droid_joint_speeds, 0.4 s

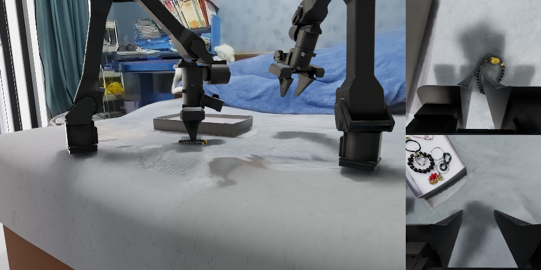R joints -51 98 79 -54 -10 -28, 362 -199 127, 25 23 -94, 67 -74 0, 59. L joints -6 102 58 -47 0 23, 171 74 14, 0 0 -100, -97 -23 0, 17. Camera -605 -127 172, 96 21 -19, 22 -98 -1

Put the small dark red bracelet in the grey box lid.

[0.00, 0.00, 0.00, 0.00, 0.00, 0.00, 0.31, 0.00, 0.03, 0.02, -0.01, -0.01, -0.01, 1.00]
